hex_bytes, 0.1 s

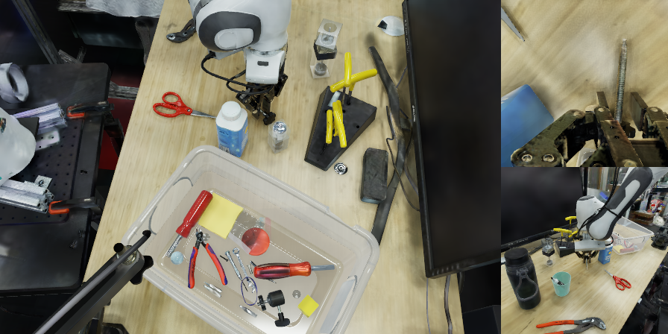R 28 795 556, -2 99 -11, 78 9 62, 28. Camera 815, 0 89 45, 100 0 0

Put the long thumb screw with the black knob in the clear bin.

7FE8017FC800800800AFD
